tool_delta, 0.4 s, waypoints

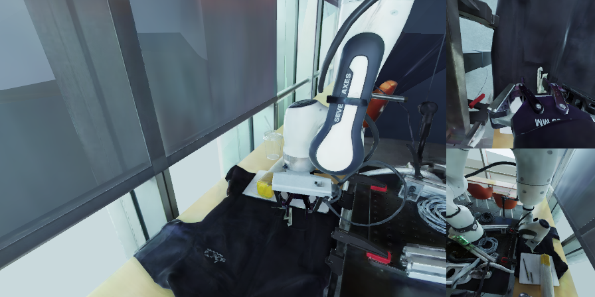R 182 474 522, 1 100 0, -94 0 35, 50. Camera 515, -4 41 91, 100 9 0

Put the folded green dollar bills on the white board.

R498521488499500501539
